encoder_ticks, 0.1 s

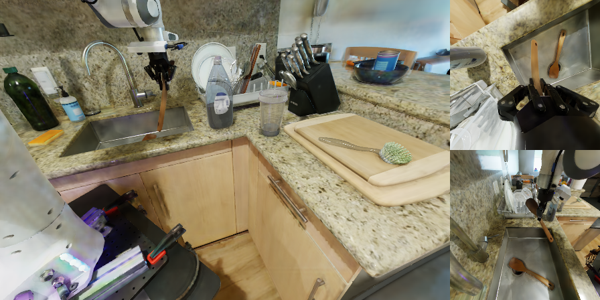R joints 5 16 23 -108 -4 123 -1, 551 284 319, -1 4 -100, -48 87 4, 25. Camera 53 -431 516, 65 53 -55, 59 -80 -7
2109,2229,2307,824,2002,3449,2041,25

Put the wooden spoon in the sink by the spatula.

2155,2312,2308,891,1956,3414,2088,0
